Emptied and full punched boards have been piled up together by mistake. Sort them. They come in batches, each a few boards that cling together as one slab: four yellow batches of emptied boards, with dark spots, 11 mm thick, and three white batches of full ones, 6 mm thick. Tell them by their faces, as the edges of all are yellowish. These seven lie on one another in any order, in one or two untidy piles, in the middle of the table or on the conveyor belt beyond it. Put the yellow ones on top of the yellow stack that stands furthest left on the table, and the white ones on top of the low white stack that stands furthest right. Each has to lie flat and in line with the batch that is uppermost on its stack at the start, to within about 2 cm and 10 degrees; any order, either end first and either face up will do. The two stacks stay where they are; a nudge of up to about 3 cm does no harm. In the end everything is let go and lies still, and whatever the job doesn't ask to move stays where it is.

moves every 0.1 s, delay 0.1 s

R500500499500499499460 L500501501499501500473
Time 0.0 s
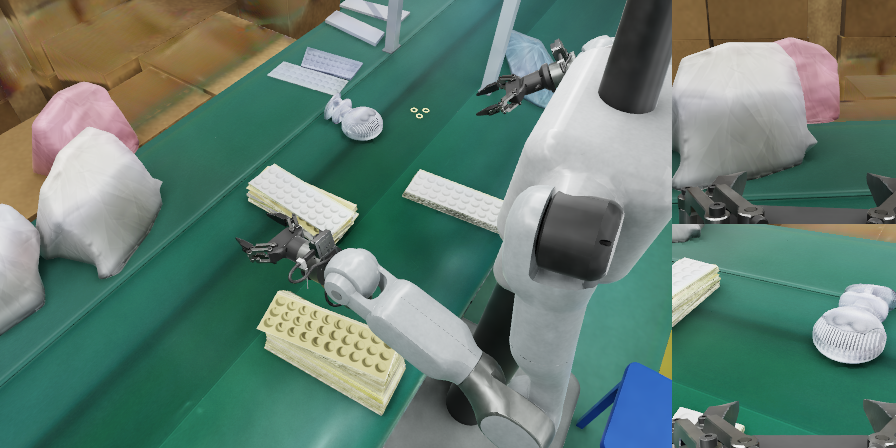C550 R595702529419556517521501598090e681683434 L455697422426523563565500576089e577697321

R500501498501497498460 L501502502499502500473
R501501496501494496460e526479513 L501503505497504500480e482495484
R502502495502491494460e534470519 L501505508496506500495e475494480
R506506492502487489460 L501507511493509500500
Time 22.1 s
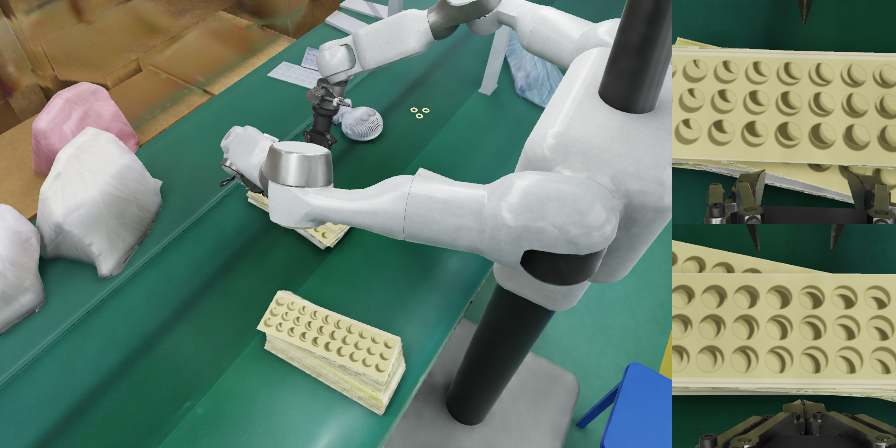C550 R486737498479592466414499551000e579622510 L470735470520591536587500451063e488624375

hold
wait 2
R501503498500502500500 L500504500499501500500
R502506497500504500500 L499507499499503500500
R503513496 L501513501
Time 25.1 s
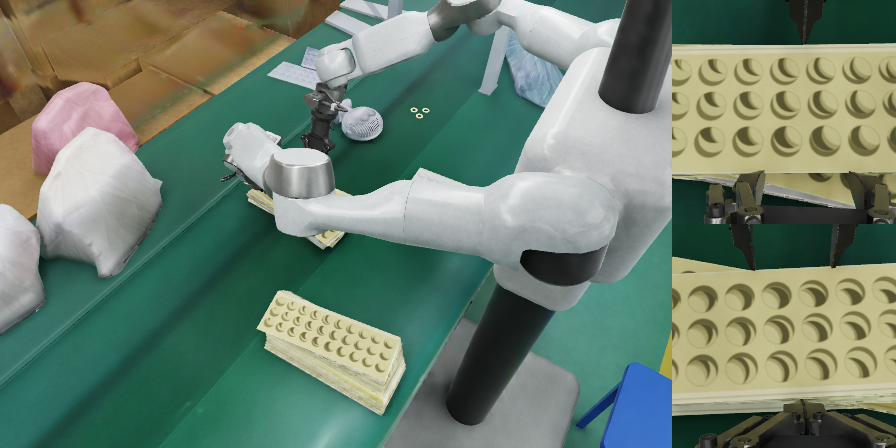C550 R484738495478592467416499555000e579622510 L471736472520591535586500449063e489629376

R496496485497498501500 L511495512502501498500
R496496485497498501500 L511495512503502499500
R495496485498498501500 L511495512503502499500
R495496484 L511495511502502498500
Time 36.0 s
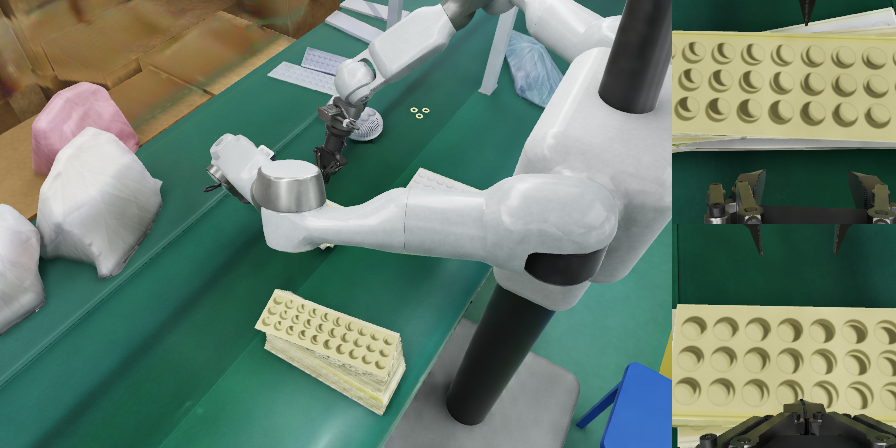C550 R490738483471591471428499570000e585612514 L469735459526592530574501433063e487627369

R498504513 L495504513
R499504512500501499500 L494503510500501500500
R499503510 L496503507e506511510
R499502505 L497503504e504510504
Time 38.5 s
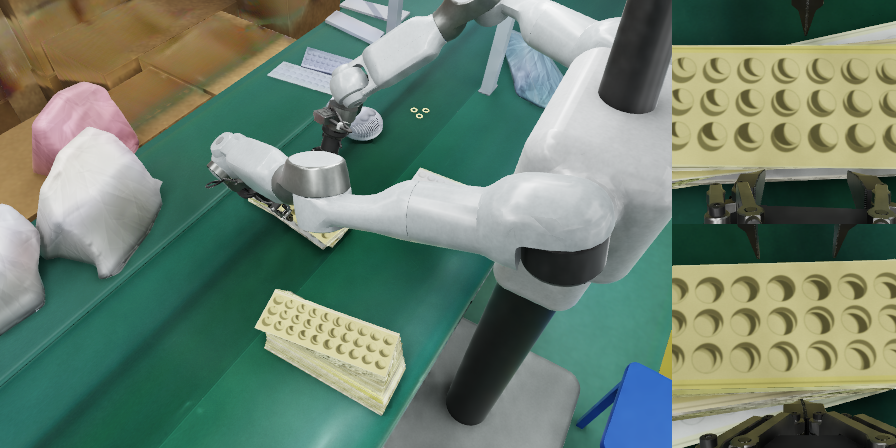C550 R488747490472592473431500572000e581618511 L467744469529591529572499431063e496638386

R495503497 L501505502
R494501495 L503503503
R494500494 L504502504
R494498493 L505501505500501500500
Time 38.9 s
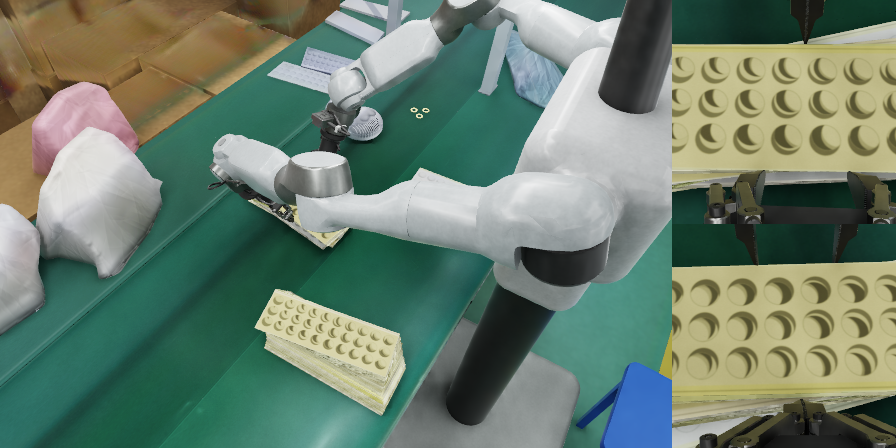C550 R487748489472592473431500572000e580619510 L468745470528591529572500431063e497639386

R494496492499500502500 L507500506
R491493489498499503500 L510499507502502499500e501505498
R489490486497499503500 L514497509502502498500e500505497
R490488488497499502500 L515494510502501497500
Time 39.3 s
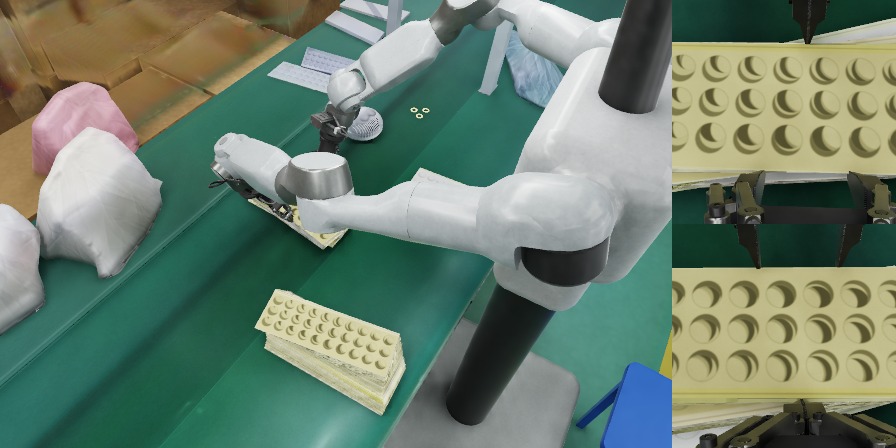C550 R486748488471592473431499572000e579619510 L468745469528592529572500431063e496640386

R491486489498499502500 L514491511502501497500
R490480489498499502500 L513485511502502498500
R490476489498499503500 L513481511502502498500
R491477489498499503500 L513481511502502498500
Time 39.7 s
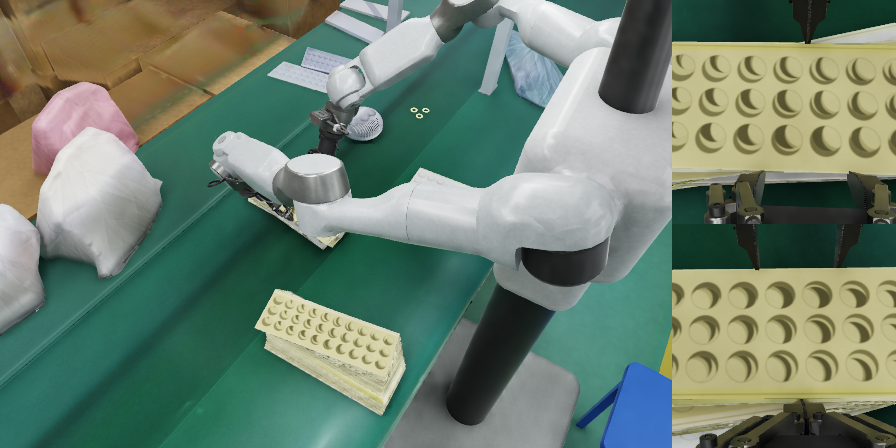C550 R486744488471592473430499572000e580617511 L467741469528592529573500431063e495639384

R492479489498500502500 L514484511502502498500
R492485489 L514489511502502498500
R491489489498499502500 L514493511503502498500
R491491489498499502500 L514496511502502498500
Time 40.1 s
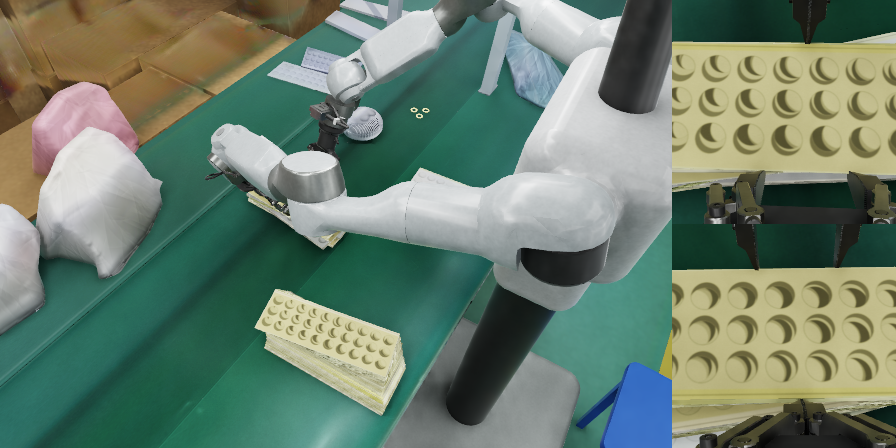C550 R486741488472592473431500572000e581615511 L468738469528592529572500431063e494636382

R491492489498499503500 L514496511502502498500
R491492489498499503500 L513496511502502498500
R491492489498499502500 L514496511502502498500
R491492489498499502500 L514496511502502498500
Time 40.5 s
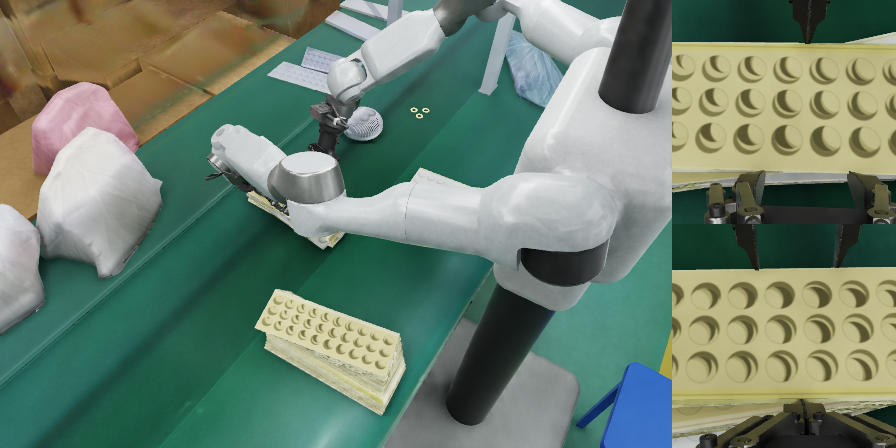C550 R486741488471592473431500572000e581615511 L468738469528592529572500431063e493636382

R491492489498499502500 L514496511502502498500
R491492489498499503500 L513496511502502498500
R491492489498499503500 L513496511502502498500
R491489486498498503500 L514493507502502498500
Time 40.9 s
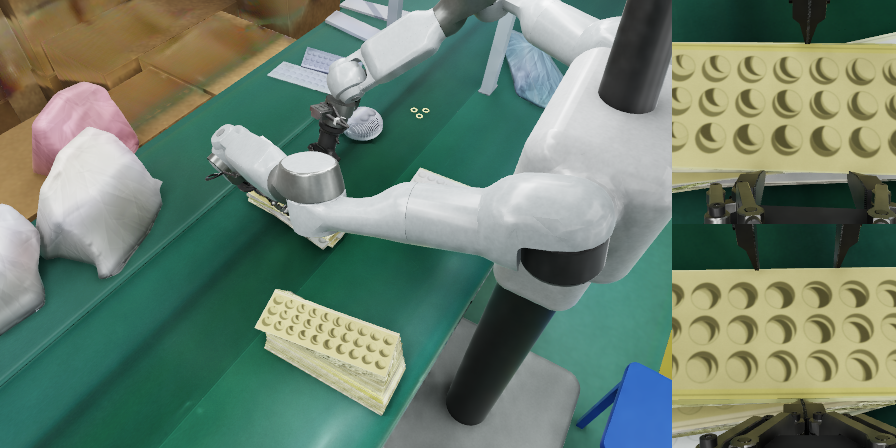C550 R486741488471592473431499572000e581615512 L468738469528592529572500431063e492636380

R493486482498498502500 L515490503502501498500
R494479473497497503500 L517484494
R496475467497497503500 L519479487502500498500
R498475462497496504500 L520478481501499499500
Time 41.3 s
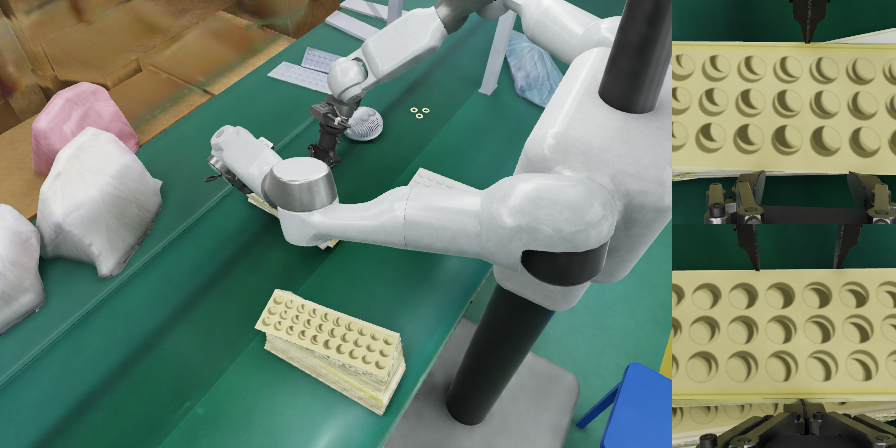C550 R487736481471591471429499570000e582612512 L469734462527592530575500434063e488632370

R499477459497496504500 L522479479501499499500
R500480461496496503500 L522482482
R500482459496495503500 L521486480502500499500
R500483457496495503500 L521488477502499499500e496497461
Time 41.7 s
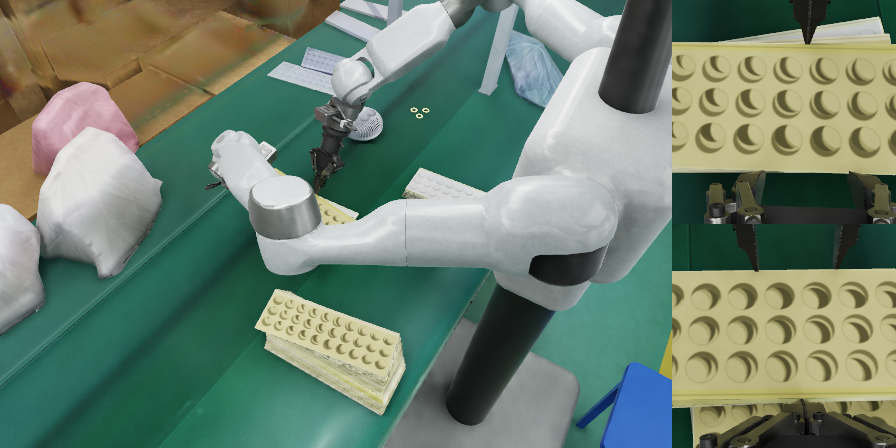C550 R489732470470590468426499567000e584610513 L472729450524592530578500437063e485628354

R501484453496495503500 L522489473501499499500e498498459
R499487467497497502500 L518491488
R500490467497496502500 L518493487501501499500
R499491460496496503500 L518494480502500499500
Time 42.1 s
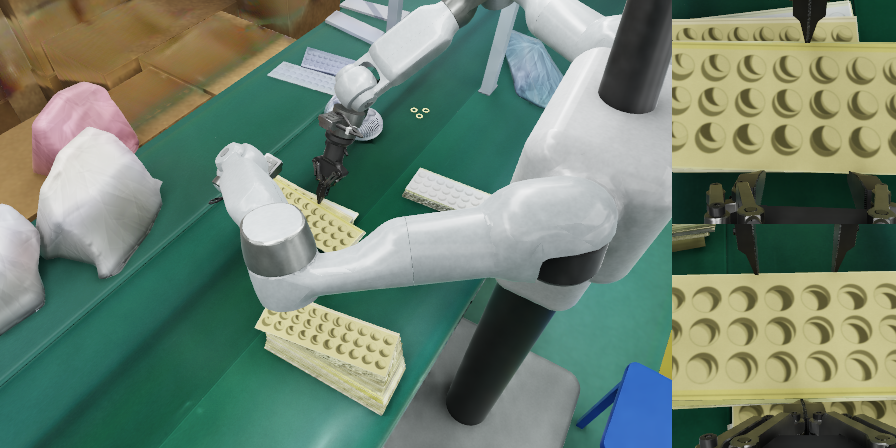C550 R491730461471589466424500565000e583609513 L474727441523592530579500439063e484626341

R500491452496495504500 L519495472501499499500
R502492452496495503500 L520496471500499499500
R503493452496494503500e489498493 L521496472501499499500
R502493452496494503500e488498492 L520496471501499499500
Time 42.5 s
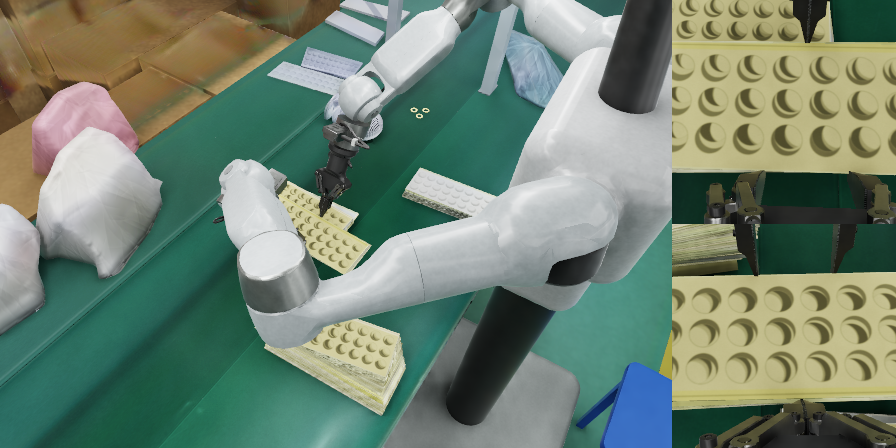C550 R492730448470587462421499561000e582610512 L477727427521593531583500444063e486625328

R503493452496494503500 L520496471501499499500
R503492452496495503500 L519496472501499500500
R503492452495495503500 L519497471500499500500
R504492452495495502500 L519497471500499499500
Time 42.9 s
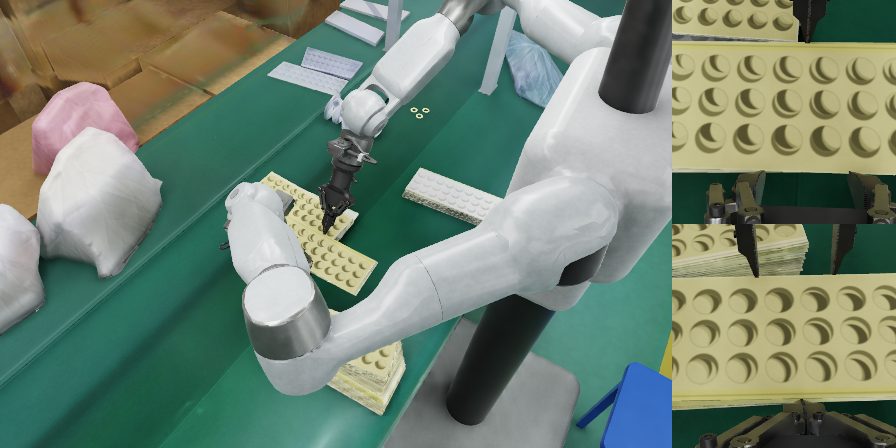C550 R495730434470586458418499557000e578611510 L481727412518593531585500448063e491623313

R503492452496495503500 L518497471501499499500
R503491452496495503500 L517497471501499499500
R504492452496494502500 L518497471501499499500
R504492453496495502500 L518496471501498500500
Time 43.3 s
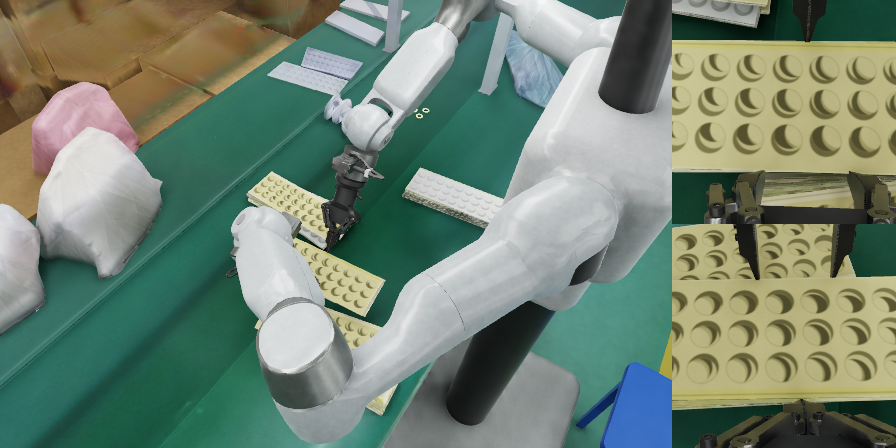C550 R497730420472584454415500552000e574613507 L484727398517594531588500452063e497621300

R504492452495495503500 L518497471501498500500
R505492453495495503500 L518497472500499499500
R504492453495495502500e485505487 L517497472500499499500
R504492454496495502500e485505486 L516497473501499499500
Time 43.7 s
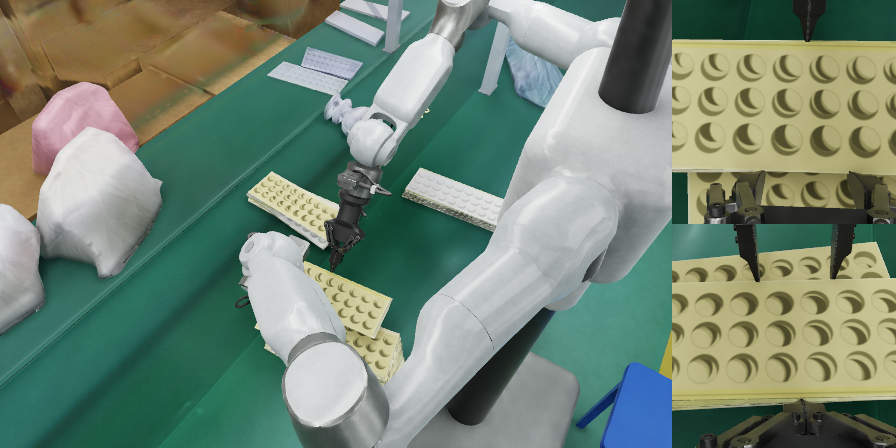C550 R500730404473582449412500548000e569617503 L488727382514594531590500457063e508619287

R504494454496495503500 L517499473501498499500
R505495454496495502500 L517500472501498499500
R505498459496495502500 L516504479
R502500466496496502500 L513506486501500499500
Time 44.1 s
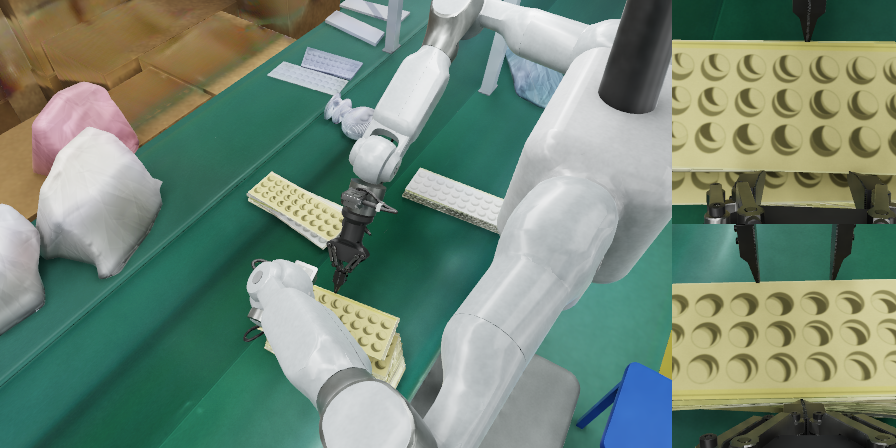C550 R502731393474581447410500543000e565620499 L491728370513594531592500461063e515618280

R500502476496498501500 L510507496
R500502483497499501500e499516497 L509507503
R499500487497499502500e501514499 L508505507
R498496487497499501500 L507504508
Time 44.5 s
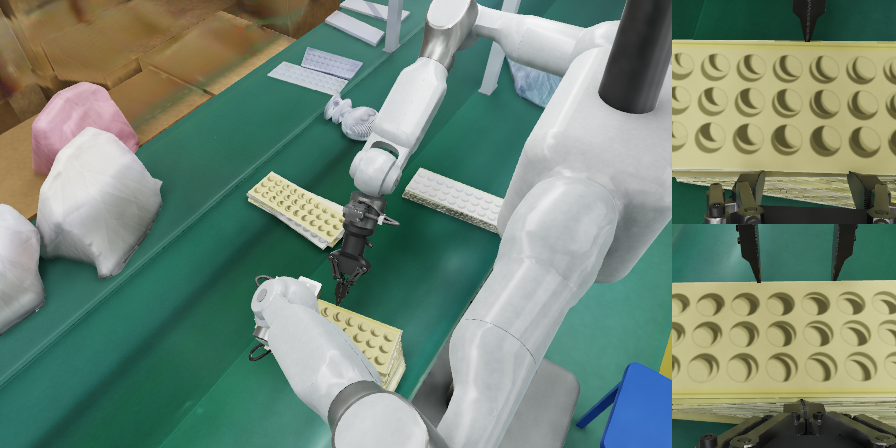C550 R503736390475580446409500542000e564624497 L492732367512595530592500462063e517617278

R497495491 L505502506501501500500
R498496493499500501500 L504501504
R500497497 L503500501500501499500
R501498500500500500500e504504503 L502501498
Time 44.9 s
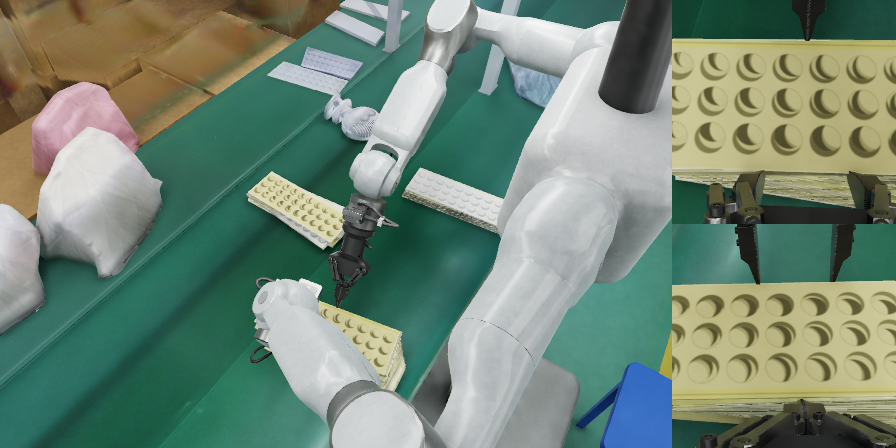C550 R502736390474580446409500542000e564625497 L492732367512595530593500462063e517617278

R502497504e506503506 L499499495
R502495507 L497498491
R503489508 L496491492
R502483506 L496485495
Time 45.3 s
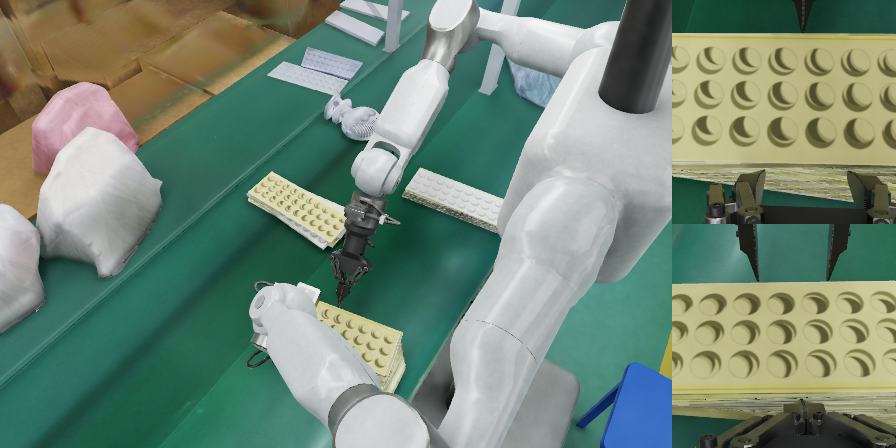C550 R504734392475580445409500542000e566624499 L492730364514594530592499461063e519617277

R500481503 L497482500
R499481501 L498482501
R499488501 L499489501
R499494501 L498496501
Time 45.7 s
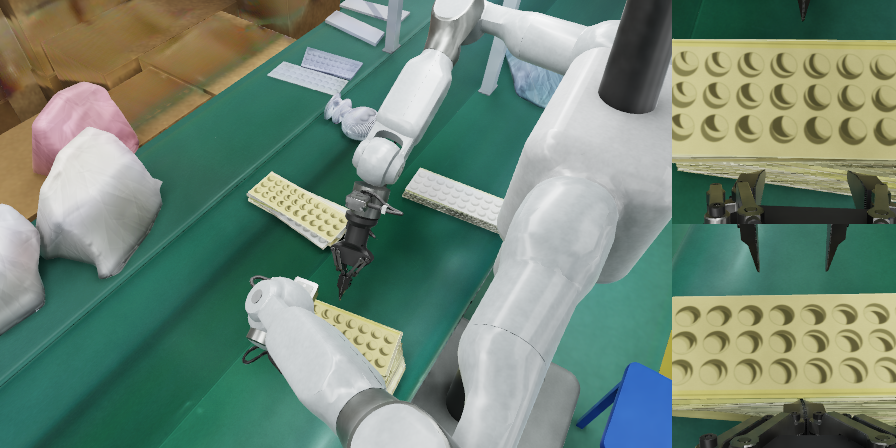C550 R503728392474580445409500542000e567622500 L491725364513594530592499461063e521616275

hold
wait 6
R499500505 L499500505
R498500510 L498500510
R495500523502502500500 L495499523500501500500
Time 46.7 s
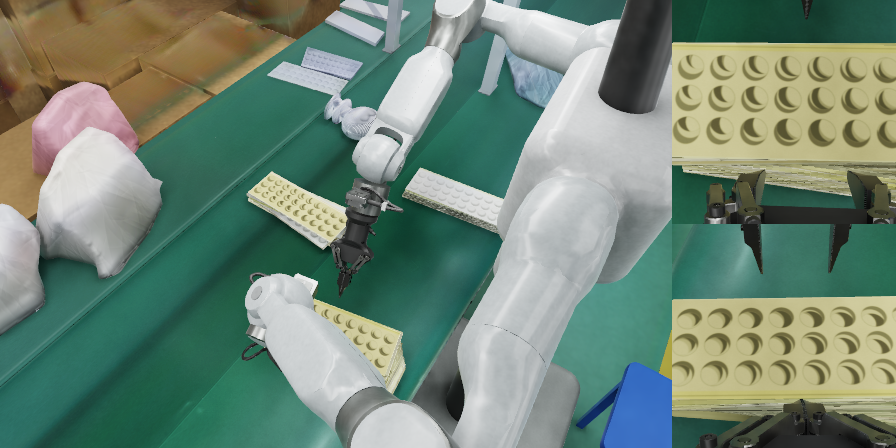C550 R504728394475580445409500542000e568620502 L491725366513594530592500461063e519617277

R493501534503503499500 L492499532501502500500
R494501526 L493499524
R493501527 L492500522
R494501531502502500500e507485506 L491500529500501500500
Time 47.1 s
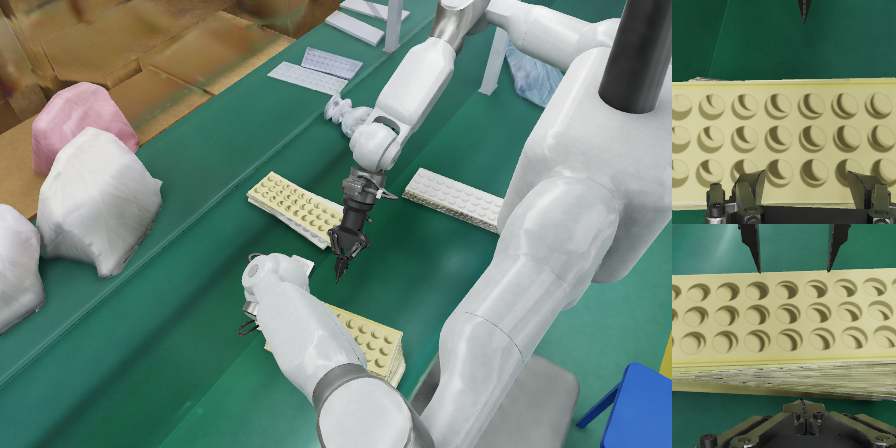C550 R502728405475581448410501544000e572616505 L488725378514594530591500459063e510618285

R491501538503503499500e507483506 L492499534
R491500537503503499500 L490500532501502500500
R490500538503503500500 L490500534
R492501537502503500500 L490500533501502500500
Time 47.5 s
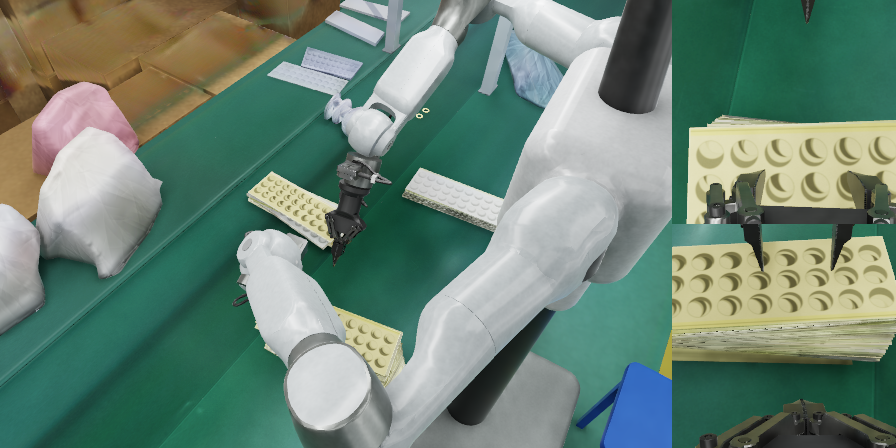C550 R500728417475583451412500547000e575613507 L485725390515594531590500456063e502620293

R492501537502502500500 L491501533
R492501538503503499500 L491501534501501499500
R491500537503503499500 L492500533501502499500
R491500537503503499500 L490501532
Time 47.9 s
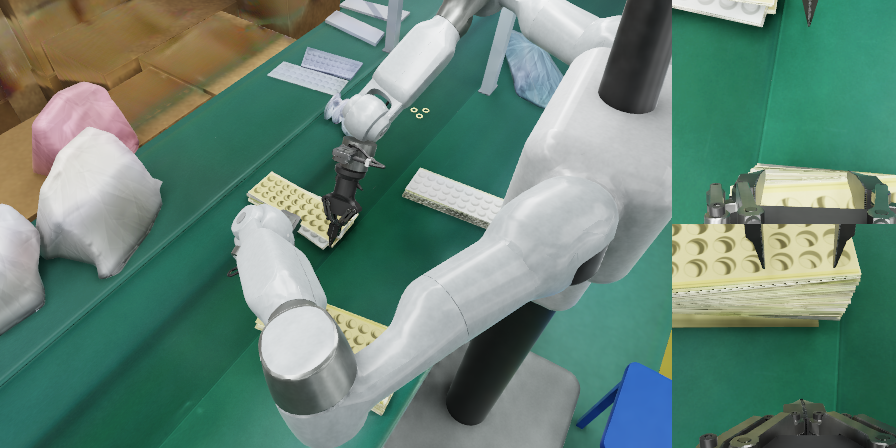C550 R498728430474585454413500549000e578610509 L482725404516594531589500454063e495621305

R491501538502503500500 L491501533501502499500
R492501536502502500500 L491501532
R493501537503502499500 L491501532501501500500
R492500538503503499500 L491501534500502500500
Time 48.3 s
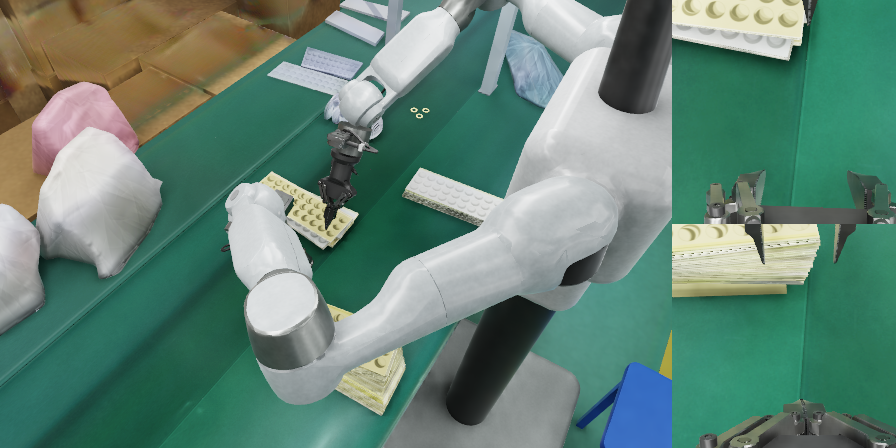C550 R495728445475587458414500552000e581608511 L479725419518593532587500451063e489623319

R491501536502503499500 L492501532500502499500
R492504536502503499500 L491504533
R492507537503502499500 L490507533501501499500
R493508537503502500500 L492508533
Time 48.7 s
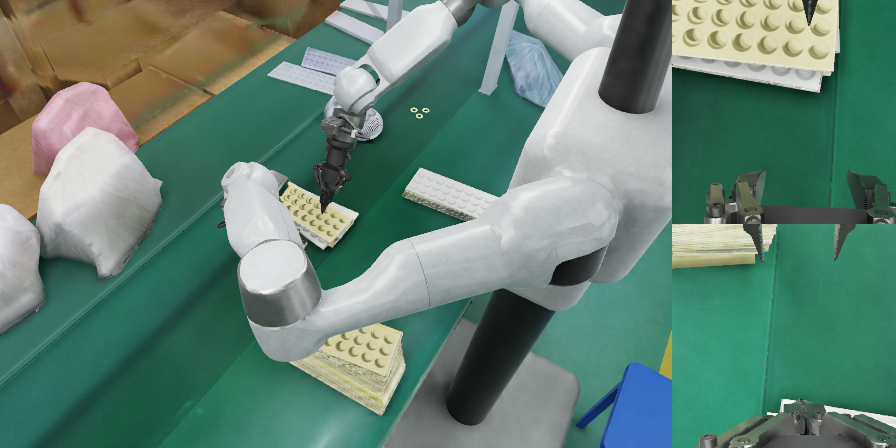C550 R492729459475588461416500554000e582608512 L476726433519593532586500448063e486626332

R493511536502503500500 L490510531501501499500
R494514535502503499500 L490513532501502499500
R494516537503502498500 L491515532
R494515535503502498500 L491515533500501499500
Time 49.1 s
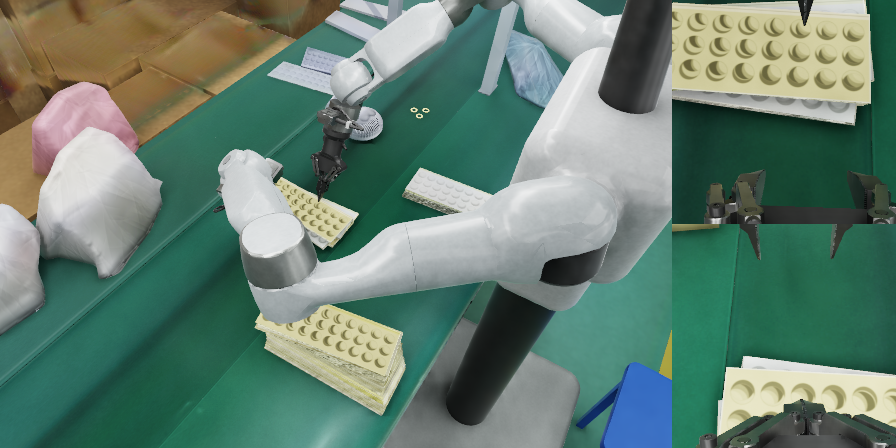C550 R490733473475590464418500557000e581610512 L473731446521592532584500445063e485630347

R493516533502502499500 L491514532501501499500
R494516531502502499500 L490514530
R497512522 L492510518500500500500
R497509516 L494508515
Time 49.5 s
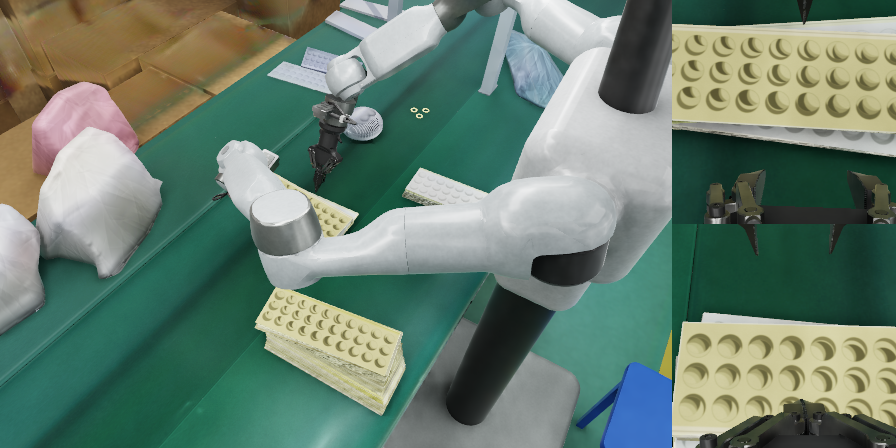C550 R488738483475591467419499559000e580612511 L470735456522592533583500444063e486633359

R497509515501500499500 L494508514500501499500
R497510516 L497509515
R497508512501501499500 L495508511
R498507510 L496507508
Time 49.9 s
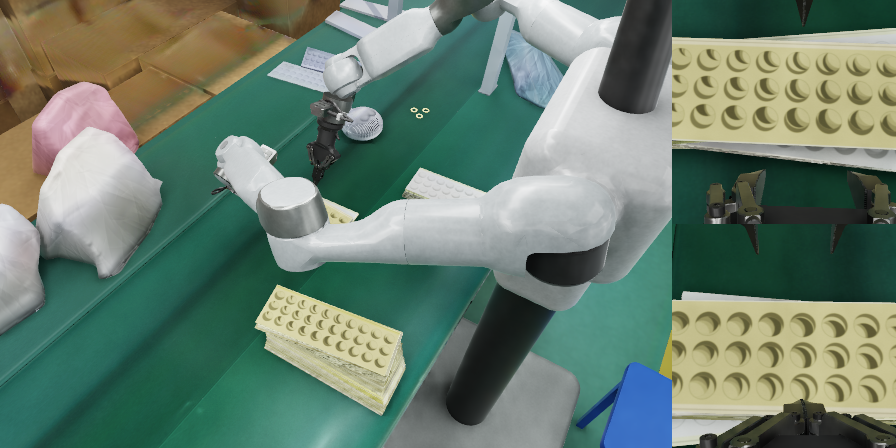C550 R487740489476591468420500560000e578615510 L468738463523592533582500443063e488635367

R499506508 L497506506
R499504504 L499504503
R499504503 L499503502
R499504503501500500500 L499504503
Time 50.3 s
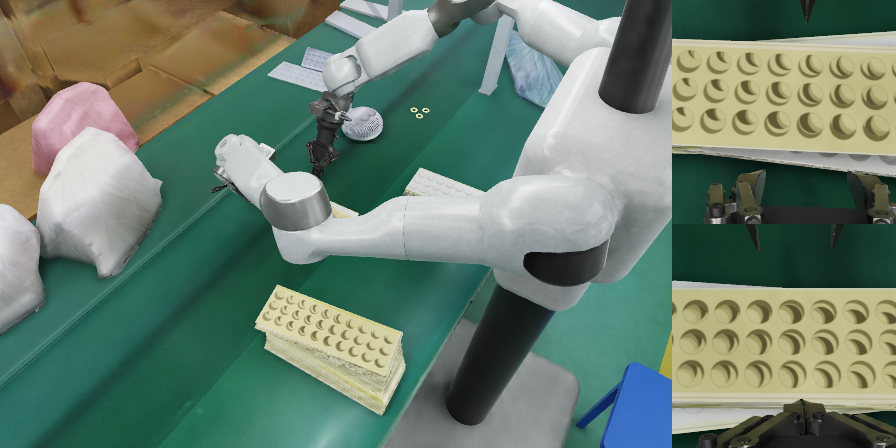C550 R487741490476591468420500560000e578616509 L468739464523592533583500444063e489636370

R499505504 L500504504501501500500
R499504504 L500504503
R500504504 L499504503
R500504504 L499504503
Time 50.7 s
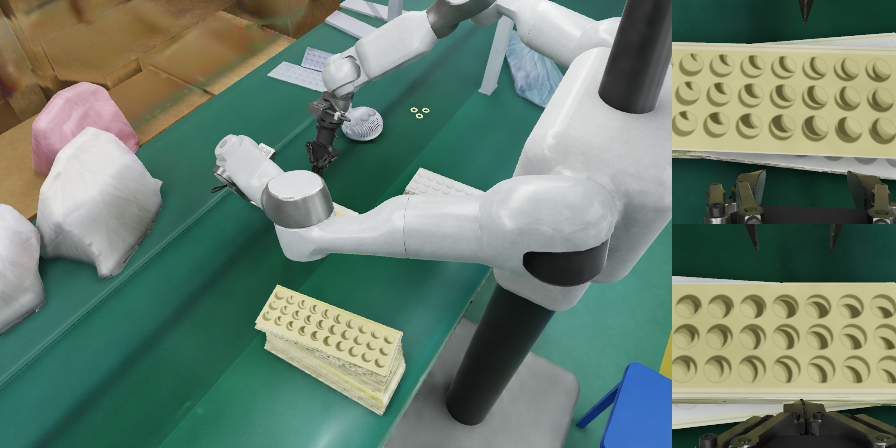C550 R486742492475592468420499561000e577617509 L467740466523592533582501443063e490637372

R500503502 L500503501
R500502500
R500502499
hold
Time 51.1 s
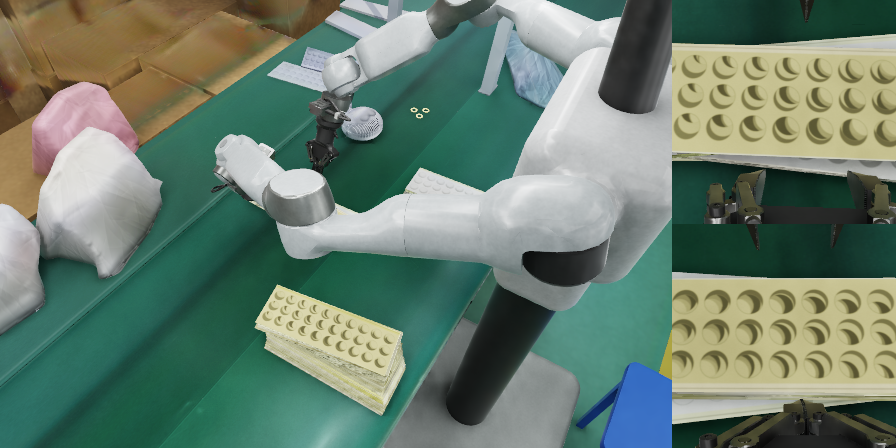C550 R486743493476592469420500561000e577617509 L467740467523592533582501443063e490637373

hold
hold
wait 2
R500503501501502500500 L499503503500502499500
R501506502501503500500 L499506505500503500500
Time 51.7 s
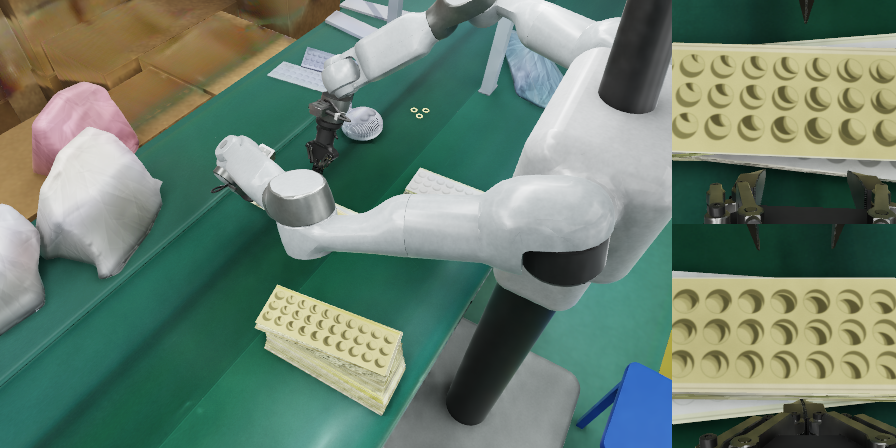C550 R486744493475592470421498561000e577618509 L467741467524591533581500441063e491638375

R502512498 L499512506
R501517497 L501517504
R499515497 L501516502
R498511497 L500512500
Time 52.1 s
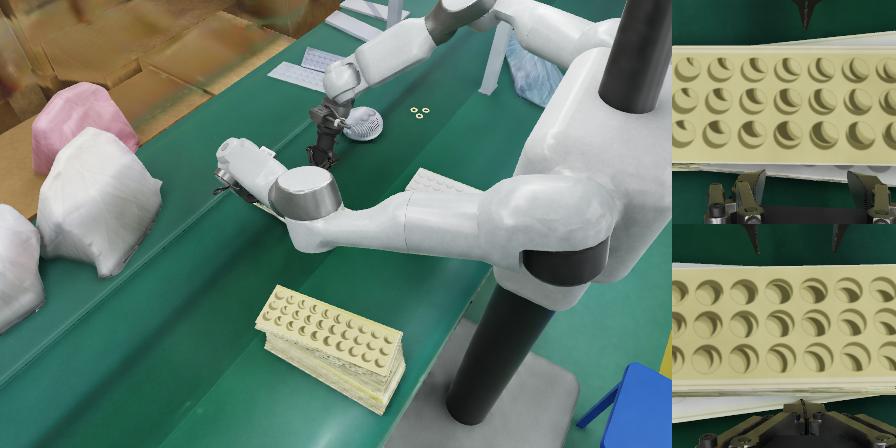C550 R486749493475592470422499562000e576620508 L468746469524591533580500440063e493641378

R497506497 L499507501
R497503496 L502505503
R496501494 L504502505
R495500494 L504501506
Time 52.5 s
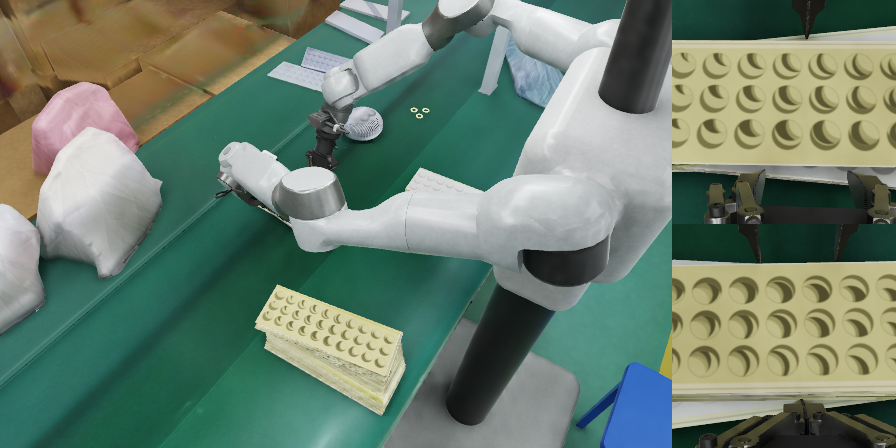C550 R485751491475592470422499562000e575622507 L469748470524591533580500441063e495642380

R495499493499501500500 L505500506500501499500
R494497491498500501500 L506499506
R493494487497499502500 L509497508502501499500
R492492484497499502500 L512496511502502498500e502505499
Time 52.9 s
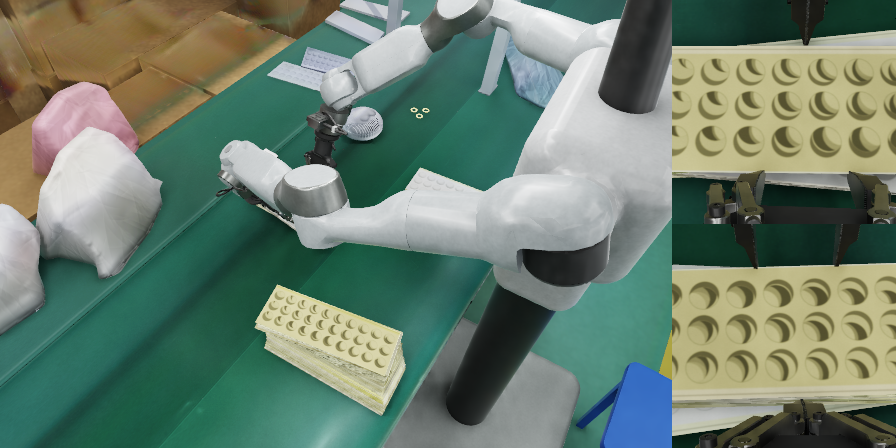C550 R485751491475592470422499563000e575622507 L469748470524592532580500441063e495643381

R492490485497499502500 L512493511502502498500e501503499
R493488487497499502500 L513490512503501498500
R493482487497499502500 L513484512503501498500
R493478487498499502500 L513479512503502498500
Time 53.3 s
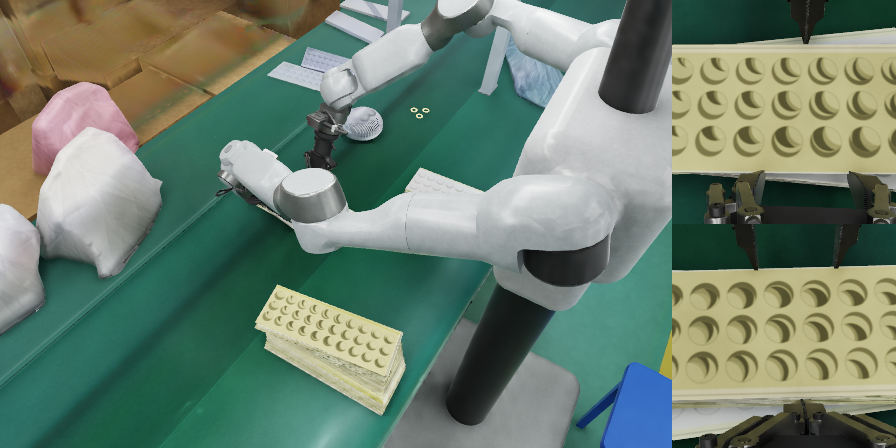C550 R485748490475592470422499563000e575621507 L468745469524592532580500441063e494642379

R493478488 L512479513502502498500
R493480488497499501500 L513482512502502498500
R494486488497499501500 L513488513503502498500
R493491488497499502500 L513492512503502498500
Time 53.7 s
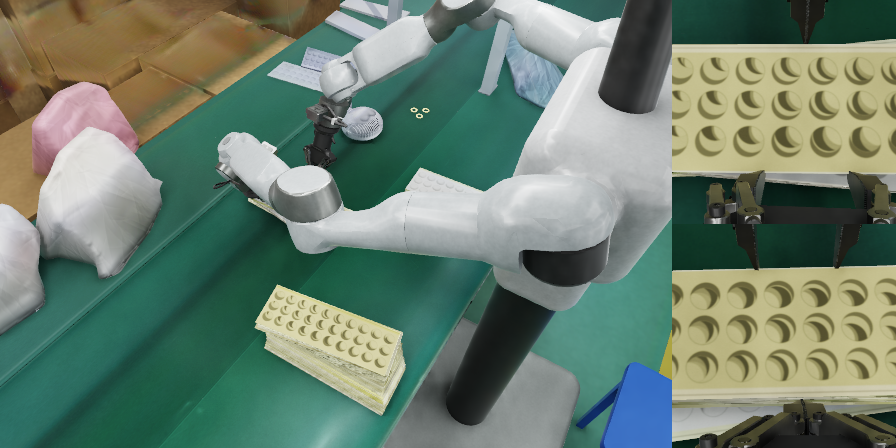C550 R484744490475592470422499562000e576618508 L468741469524592532580500440063e493640378

R494493488498499502500 L513494512502501498500
R494493487 L513494512502501498500
R494493487 L513494512503502498500
R494494487497499501500 L513494513503502498500
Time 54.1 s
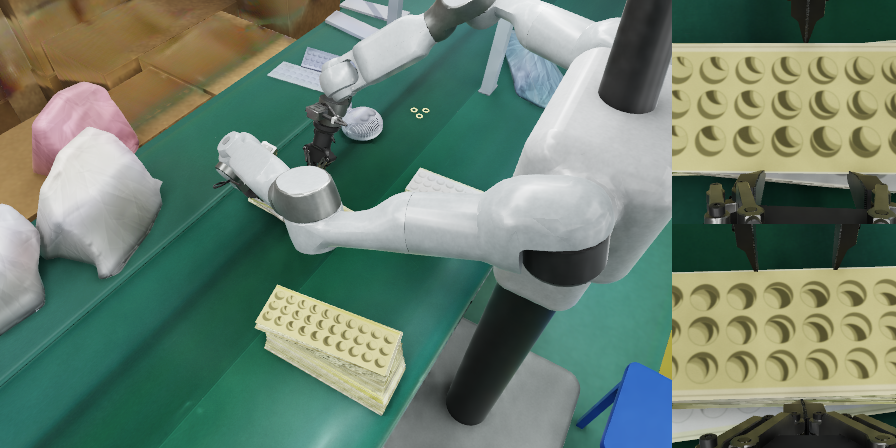C550 R484744490475592470422499562000e576618508 L468742469524592532581500441063e493640377

R494494488497499501500 L513494513503502498500
R494494488 L513494512502502498500
R493495487 L512495512502502498500
R493495487 L512495512502502498500
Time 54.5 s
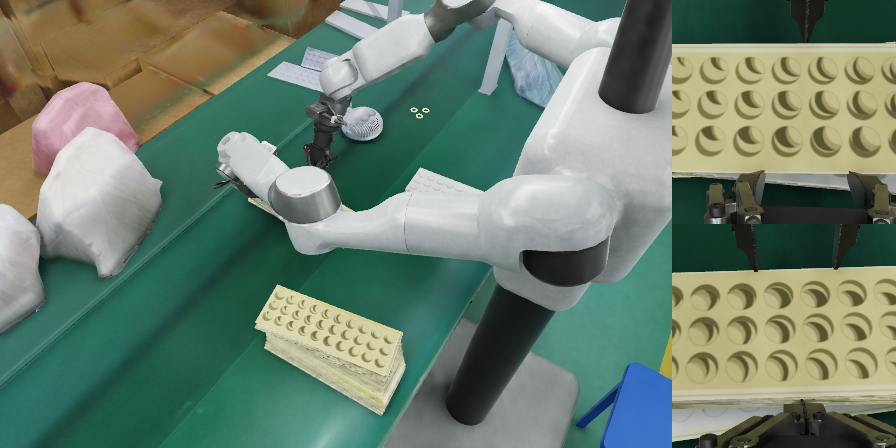C550 R485743491475592469422500563000e576618508 L469741470524592532580500441063e493640377

R493494487 L512495512502502498500
R493494486498499502500 L513495511502502498500
R493494486 L512495511502502498500
R494494486498499502500 L513495511502502498500
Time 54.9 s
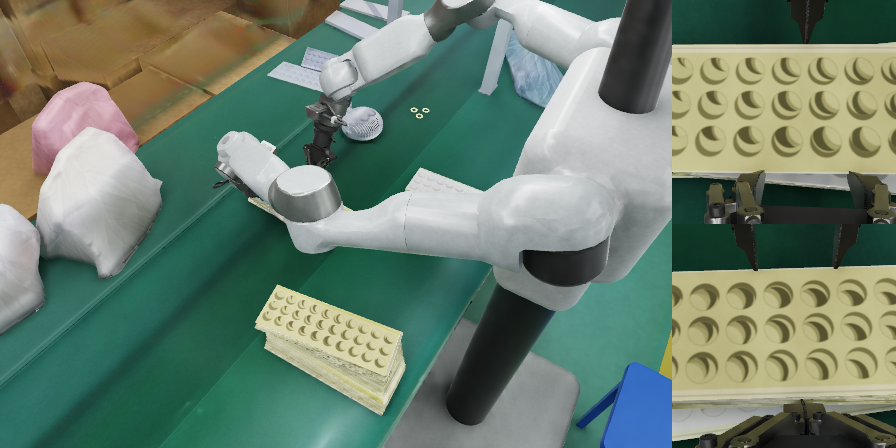C550 R484744491475592470422499563000e576618508 L468741470524592532580499441063e493640377

R494494487498499502500 L513495512503502499500
R494494487497499501500 L513495512503502499500
R495494487497499501500 L514495512502502498500
R493494487498499502500 L513495512502502498500
